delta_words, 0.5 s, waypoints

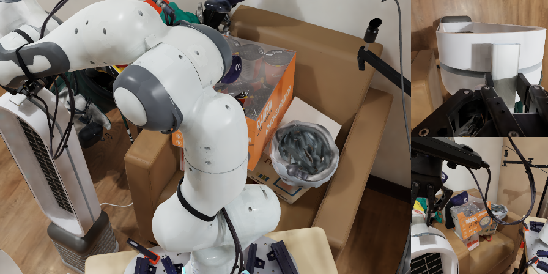R -469 913 864, -22 97 12, -84 -25 49, 31. Camera 1306, 0 79 61, 100 0 0

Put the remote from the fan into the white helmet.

R right 85 up 30 near 2 tipnear 2 ccw 2 tipright 2 close 31
